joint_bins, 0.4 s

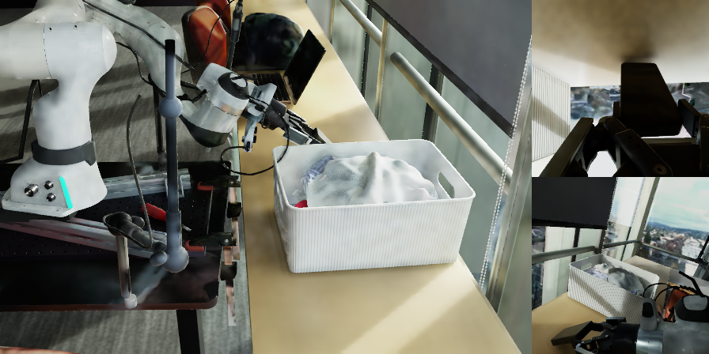R joints 102 82 -62 -134 -5 210 92, 558 299 89, 86 1 -52, -2 100 -2, 64. Camera 473 -1150 742, -3 88 -47, 100 3 0

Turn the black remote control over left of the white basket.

99 83 145 130 89 118 115 69
